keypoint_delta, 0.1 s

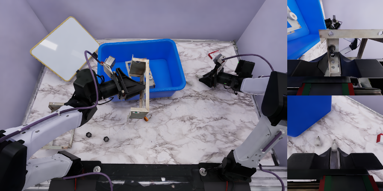R 322 691 472, -71 38 60, 65 3 76, 22. L -8 507 299, 89 10 44, 18 -97 -15, 37. Camera 715, 1 89 47, 100 -1 0

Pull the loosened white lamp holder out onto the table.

R501501502515501517486499484 L501499499494536505508465494
